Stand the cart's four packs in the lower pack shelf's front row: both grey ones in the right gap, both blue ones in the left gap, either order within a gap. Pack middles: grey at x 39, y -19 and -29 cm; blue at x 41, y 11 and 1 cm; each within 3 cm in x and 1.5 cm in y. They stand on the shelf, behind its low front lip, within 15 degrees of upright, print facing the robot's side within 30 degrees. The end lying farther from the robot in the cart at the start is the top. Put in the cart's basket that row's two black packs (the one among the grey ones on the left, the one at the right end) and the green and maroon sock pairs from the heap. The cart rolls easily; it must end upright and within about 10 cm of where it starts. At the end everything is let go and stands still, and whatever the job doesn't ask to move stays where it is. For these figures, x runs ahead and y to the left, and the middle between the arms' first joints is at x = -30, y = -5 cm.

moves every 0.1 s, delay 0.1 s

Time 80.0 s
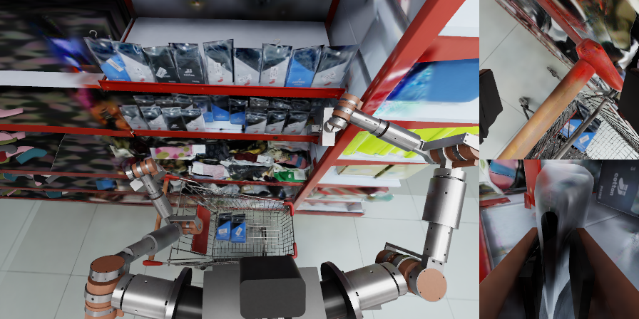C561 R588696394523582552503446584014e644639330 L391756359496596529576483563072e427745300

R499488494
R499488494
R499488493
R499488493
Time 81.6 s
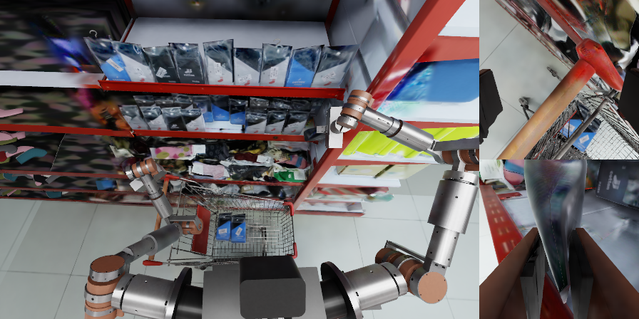C561 R588685384522583551502447585013e645633327 L391756359496596529576483563072e427745300

R499499496
R500499497
R500499498
R500499498
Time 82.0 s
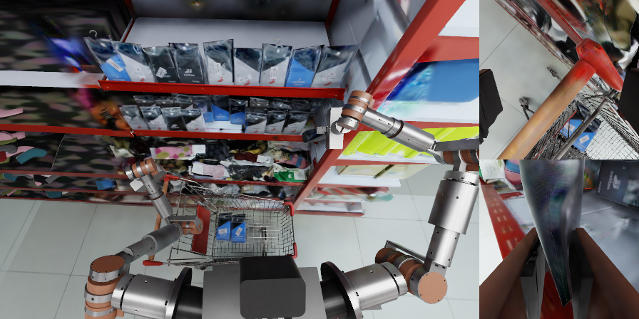C561 R588685383522583551502447585013e645633326 L391756359496596529576483563072e427745300

R500499497
R500499497
R499500497499501500490
R499500497
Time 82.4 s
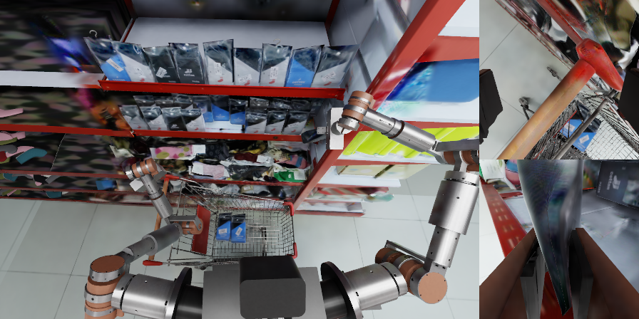C561 R588684382522583551501448585013e645632326 L391756359496596529576483563072e427745300

R500499497
R500499497
R500499497
R500500497
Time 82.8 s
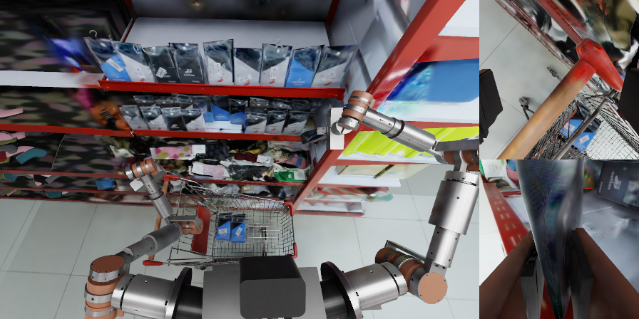C561 R588684381523583551500448585013e645632326 L391756359496596529576483563072e427745300

R500500497
R499500498
hold
hold
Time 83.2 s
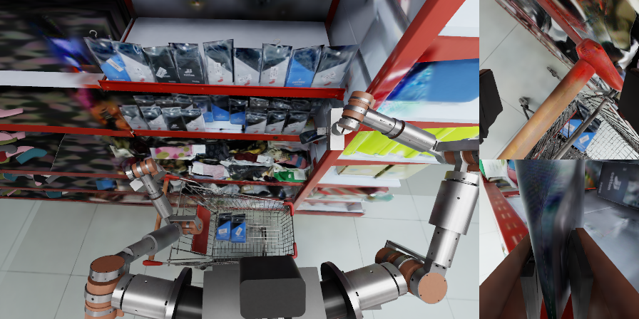C561 R587683381522583551500448585013e644632327 L391756359496596529576483563072e427745300

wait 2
R495509496498502500490e494504505
R483531486494503495490e474515518
R467558472489504490490e449532532
R455579453485504486490e430551538
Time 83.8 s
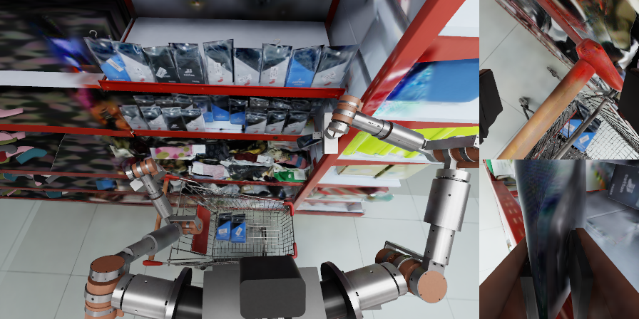C561 R583692376529585545500453588013e637637330 L391756359496596529576483563072e427745300

R449585441484499484490e419567534
R450581431485498485490e418577523
R456568429487497487490e425576509
R466549437489497490490e441563499
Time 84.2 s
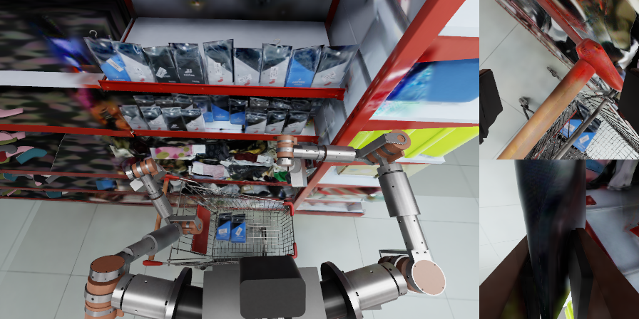C561 R563727346551582526492474596013e605664341 L391756359496596529576483563072e427745300

R479528458493498494490e464540495
R492511483497499498490e486516497
R498503497
hold
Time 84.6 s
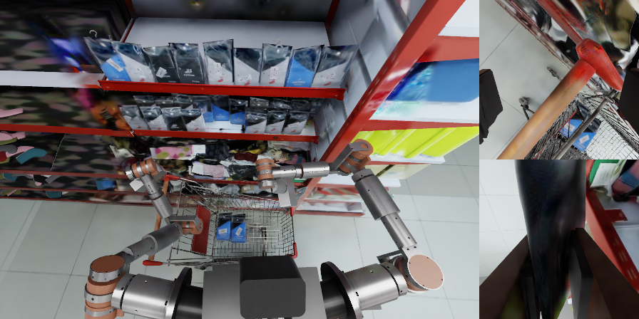C561 R559734336555580522489481598013e592678340 L391756359496596529576483563072e427745300

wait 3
R498505500e500504500
R492521499500500502490e497517499
R485542496499501504490e495535496
R480561491497503505490e492551492
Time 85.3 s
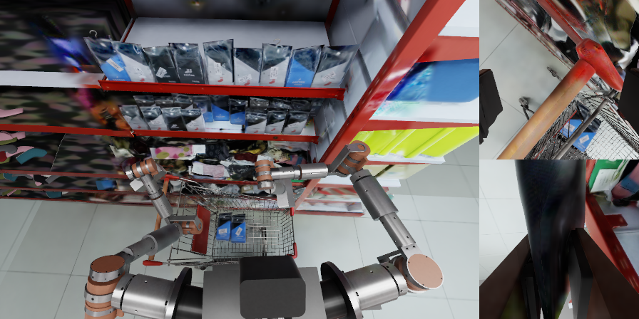C561 R556740336553582522490480598013e591683339 L391756359496596529576483563072e427745300

R477576485496504506490e490563485
R476588477496504506490e490572477
R477594468496503505490e489576468
R480595458496503504490e490576459
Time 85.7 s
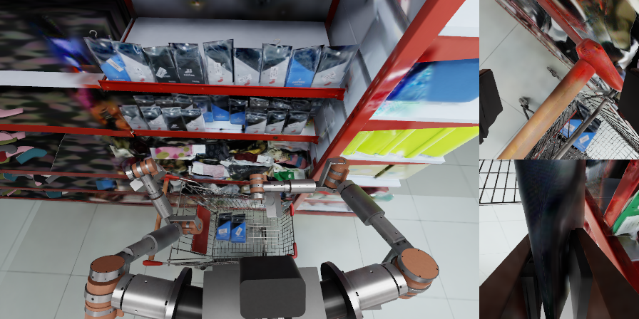C561 R546773329547587516497483599013e588708331 L391756359496596529576483563072e427745300

R483593450496503504490e492572452
R488587444497502503490e494565447
R492576441497501501490e495556445
R495564442497501501490e495546446
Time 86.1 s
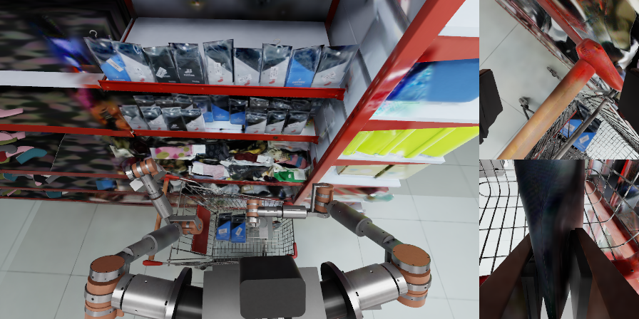C561 R540810310543590512502486599012e585736312 L391756359496596529576483563072e427745300

R497550448497501501490e498535453
R499536459e499524464
R499520474e499513478
R500507489e500505491
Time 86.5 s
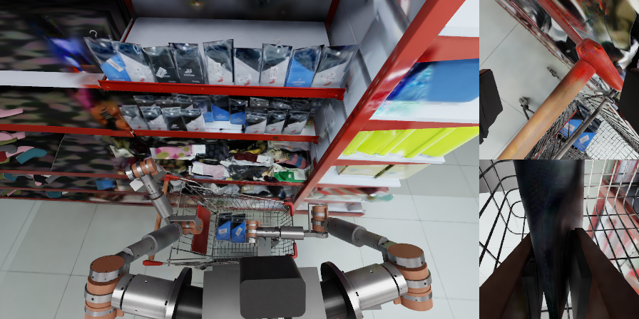C561 R539829292542590510501489599012e584749295 L391756359496596529576483563072e427745300

R500502497
R501505491e501503495
R500501496e501501499
R501501496e501501499
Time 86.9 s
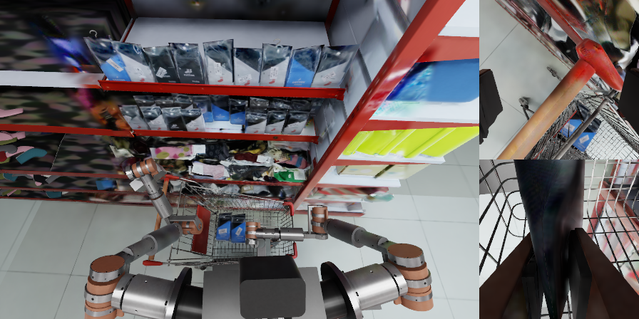C561 R538828293541591511501488599012e584750294 L391756359496596529576483563072e427745300

R504506488e501504494
R501502497
R504506490e502503495
R501502495
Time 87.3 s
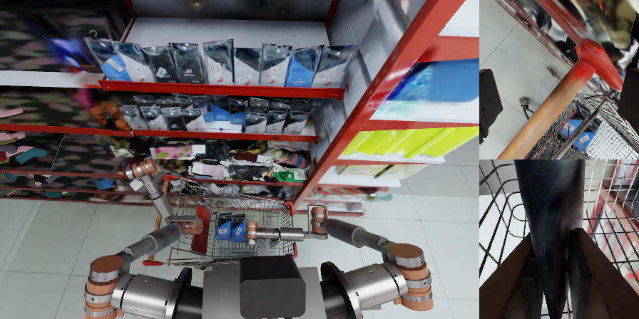C561 R539829291541591510502488599012e584750294 L391756359496596529576483563072e427745300

R503503494
R501501496
hold
R501501498
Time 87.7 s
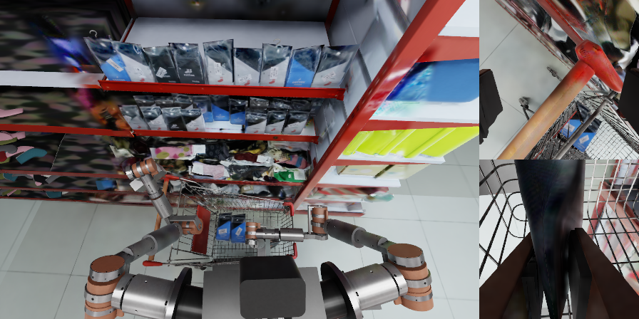C561 R539829291541591510502488599012e584750293 L391756359496596529576483563072e427745300

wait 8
R501504498499500500506
R501506498
R500500500500500500500
R500500500500500500500
R505501494
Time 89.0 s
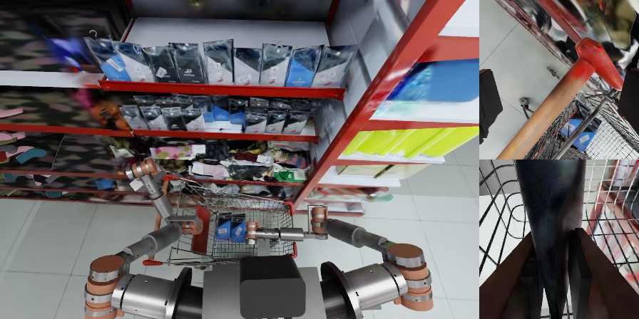C561 R538829292541591510500489599012e584750294 L391756359496596529576483563072e427745300

R502497498
R499494499
R499490499
R499493499
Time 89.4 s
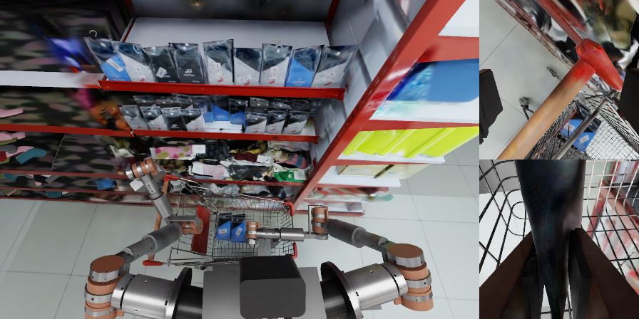C561 R539828292541591510502488599012e585750294 L391756359496596529576483563072e427745300

R498493496
R499497498
R499497498
hold
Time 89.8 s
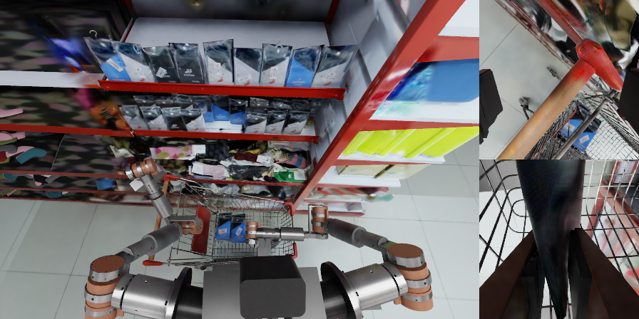C561 R539827292542590510501488599012e584750294 L391756359496596529576483563072e427745300

hold
R501501504
R501501508
R501501508
R501504505
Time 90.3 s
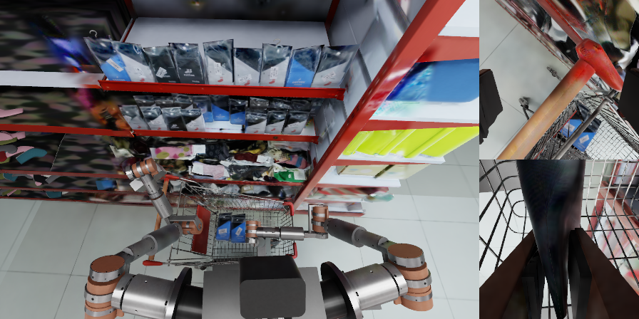C561 R539827293541591509501489599012e585750295 L391756359496596529576483563072e427745300

R501507502
R501507501499501500500
R501505500
R501505500
